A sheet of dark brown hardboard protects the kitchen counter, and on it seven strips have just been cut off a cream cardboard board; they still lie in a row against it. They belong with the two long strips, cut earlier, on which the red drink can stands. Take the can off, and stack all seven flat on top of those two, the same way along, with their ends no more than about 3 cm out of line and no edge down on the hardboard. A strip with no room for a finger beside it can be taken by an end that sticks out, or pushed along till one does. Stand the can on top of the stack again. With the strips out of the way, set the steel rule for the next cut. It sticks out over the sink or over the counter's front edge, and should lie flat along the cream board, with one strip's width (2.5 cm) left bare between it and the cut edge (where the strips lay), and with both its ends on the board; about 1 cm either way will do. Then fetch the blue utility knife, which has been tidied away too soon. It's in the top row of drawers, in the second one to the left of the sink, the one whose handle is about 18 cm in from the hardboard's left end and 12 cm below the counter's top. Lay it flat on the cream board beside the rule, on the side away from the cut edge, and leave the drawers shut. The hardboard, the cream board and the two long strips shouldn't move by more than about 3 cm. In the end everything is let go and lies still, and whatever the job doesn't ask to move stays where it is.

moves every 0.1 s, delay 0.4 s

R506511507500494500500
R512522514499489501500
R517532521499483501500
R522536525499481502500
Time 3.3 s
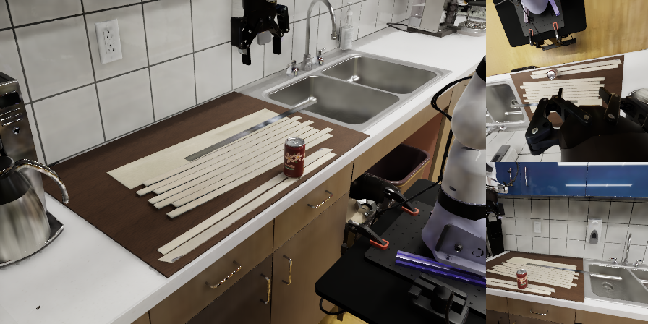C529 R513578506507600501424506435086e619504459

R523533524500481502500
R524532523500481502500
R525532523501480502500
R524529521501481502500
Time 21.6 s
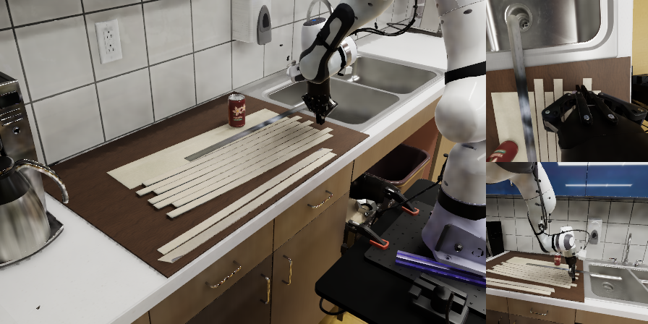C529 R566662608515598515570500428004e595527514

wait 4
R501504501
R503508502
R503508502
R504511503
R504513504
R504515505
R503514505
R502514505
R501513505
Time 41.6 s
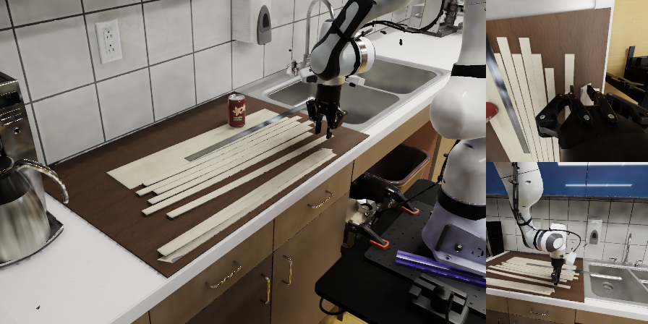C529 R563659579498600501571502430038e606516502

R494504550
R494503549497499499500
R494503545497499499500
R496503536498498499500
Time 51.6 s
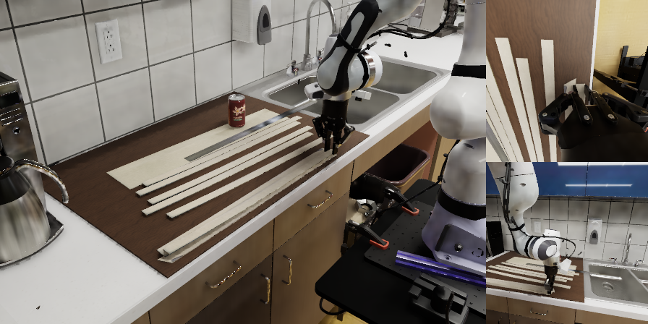C529 R568666564501600498574498432024e606514500

R499498501
R500498502
R500498501
R500498501
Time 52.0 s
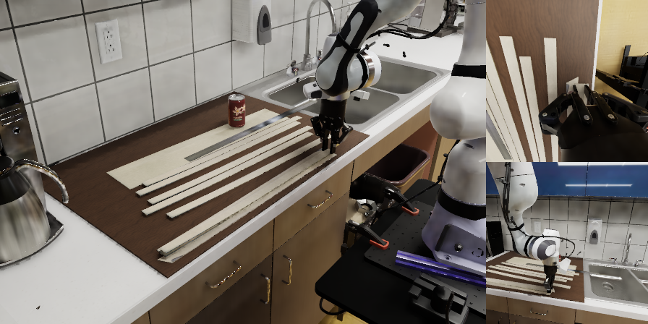C529 R566666565500600499573499432024e606514500

R500498501
hold
hold
hold
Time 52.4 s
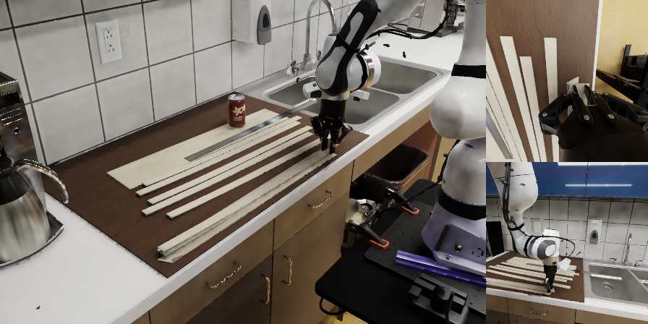C529 R566666565499600499573500431024e606514500

hold
hold
R501500499499498500490
hold
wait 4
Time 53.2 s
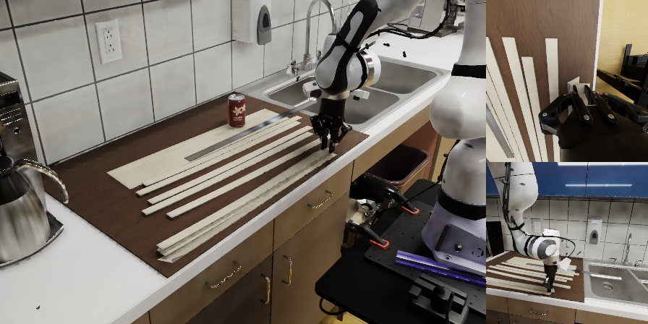C529 R566665565499600499573500432024e606514500

hold
hold
hold
hold
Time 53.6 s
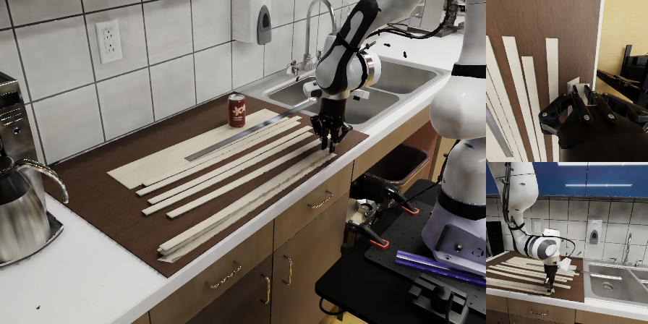C529 R566665565499600499574500432024e606514500

hold
R500500501501500500514
R500500501501500500514
R500500501500500500514
R500500501500500500509
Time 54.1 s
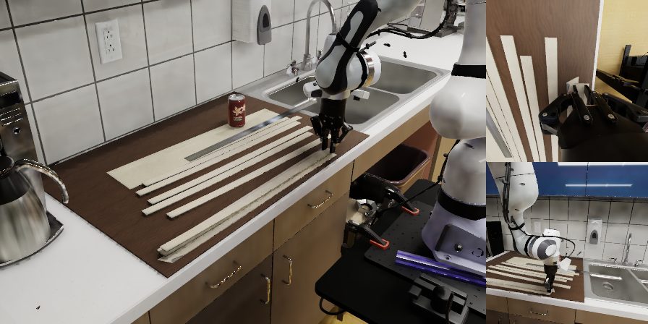C529 R566665565499600498574499433024e606514500

hold
hold
hold
hold
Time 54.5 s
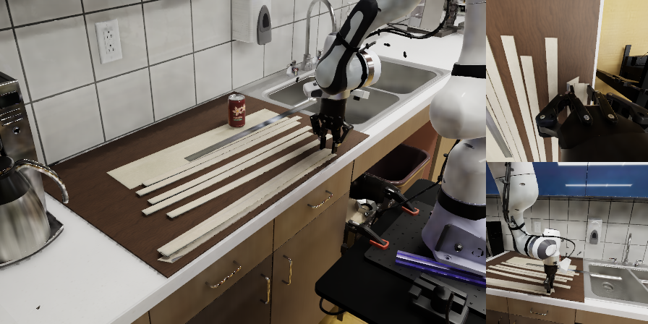C529 R566665565499600498574499432037e606514500

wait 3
R499489505
R498478510501501500500
R494479524
R492483535
R490491541500501499500
R490500545500502499500
R489507549
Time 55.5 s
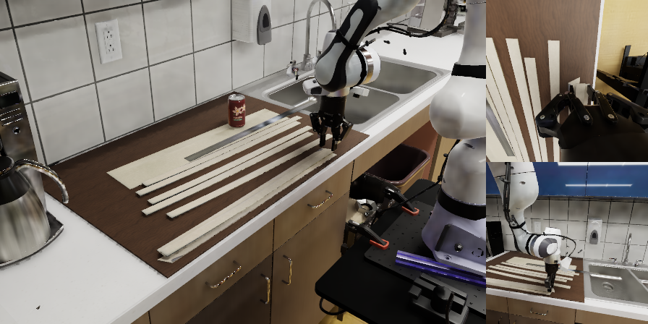C529 R566663567499600498574499432038e607514499

R490512551
R491513553
R491513554500501498500
R492513551
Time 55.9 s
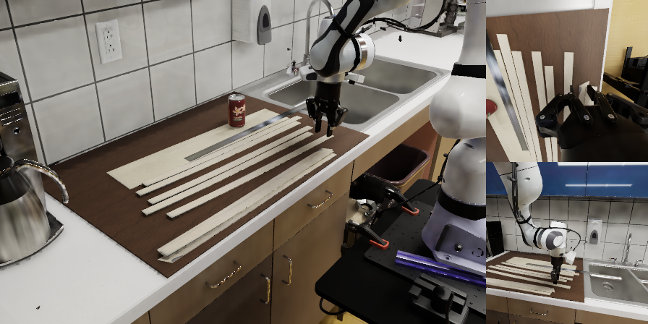C529 R562656579499600500572501431038e607515502

R494512541
R495514535
R497515530
R498515527501500497500
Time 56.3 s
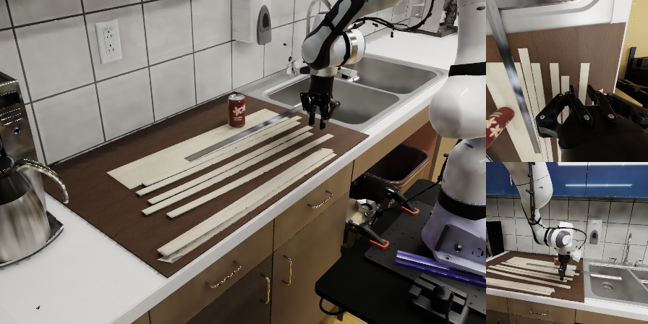C529 R559657593498600499571501429038e605521509

R499515524501500497500
R500514521501500497500
R500513519501500497500
R500512517501500497500
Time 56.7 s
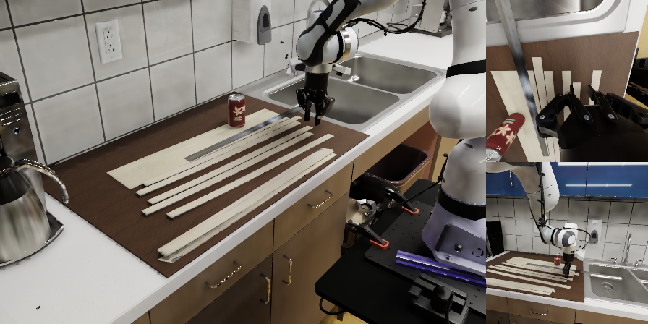C529 R557658601498600499570501429038e603525515

R501512516501500497500
R501512516501500497500
R502511514501500497500
R502511511501499497500
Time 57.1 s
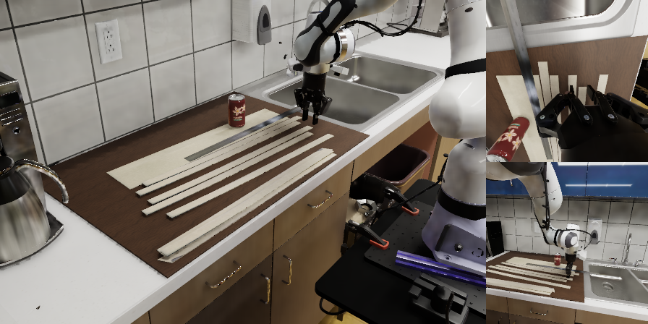C529 R556660604498600499570501429038e602528518

R503510508501499497500
R503509506501499496500
R503508505501499497500
R503508505501499497500
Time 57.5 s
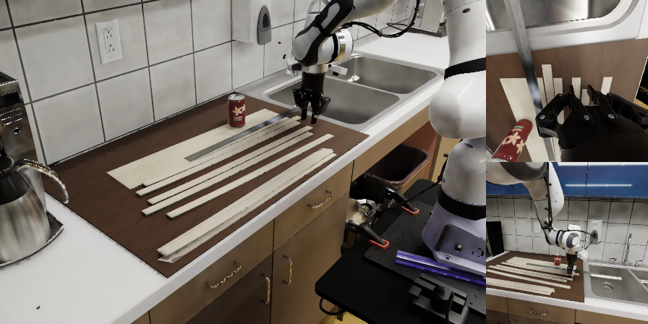C529 R556661607497600499570501428038e602530519

R502507505
R501506503
R500503502
hold
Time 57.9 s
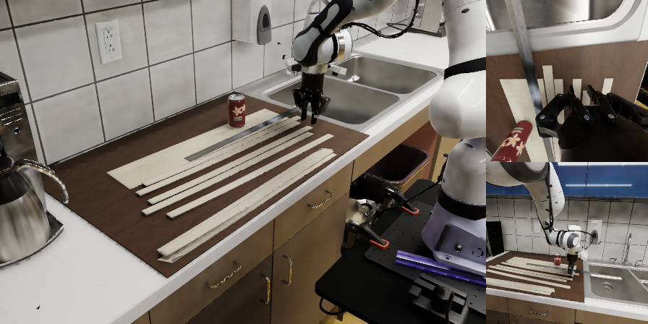C529 R556662608499600499571501429038e602531520

R498499500
hold
hold
hold
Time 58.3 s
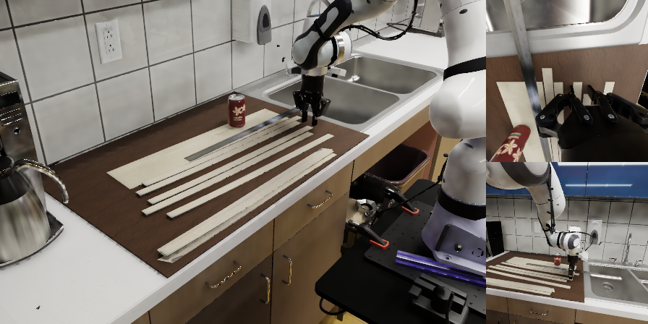C529 R557663609500600500571500430038e601532521

hold
hold
hold
hold
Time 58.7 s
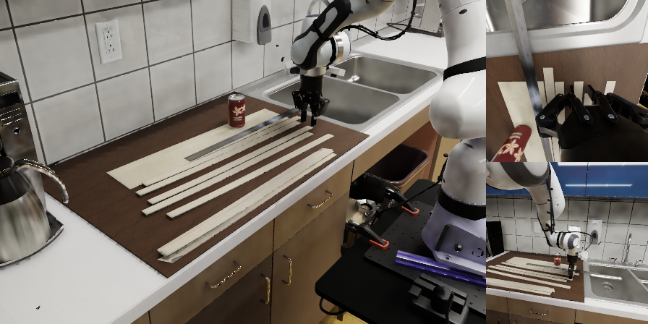C529 R556663609500600500571500429038e601532521

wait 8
R500503499
R499506499
R498509499
R498512500
R497512500
R497513501
R497514502
R496512503
R496509504
R496507505
R496506505
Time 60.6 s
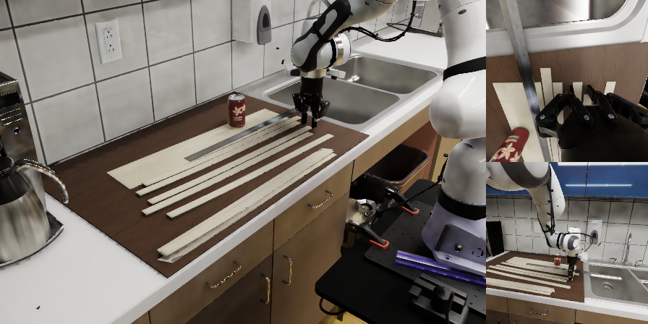C529 R557665608501600499571499429038e600533522

R496506505
R496506505
R496505504
R497504503
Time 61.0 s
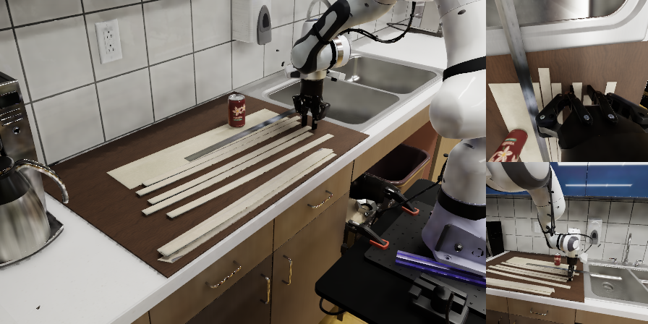C529 R557666608501600498571498429038e600533522

R498502503
R499500502
R499500502
hold
